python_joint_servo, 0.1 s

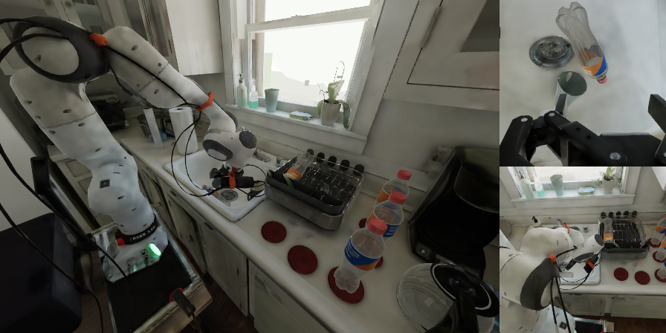R joints -16 -9 -3 -153 43 126 -113, 379 -5 51, 5 58 -81, -90 38 21, 84. Camera 0 -594 563, 58 61 -54, 73 -69 0
arm.servo_j([-0.277, -0.155, -0.047, -2.664, 0.750, 2.191, -1.973])
arm.gripper.move(0.084)

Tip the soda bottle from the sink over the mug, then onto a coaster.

arm.servo_j([-0.152, -0.027, 0.116, -2.557, 0.592, 2.298, -1.758])
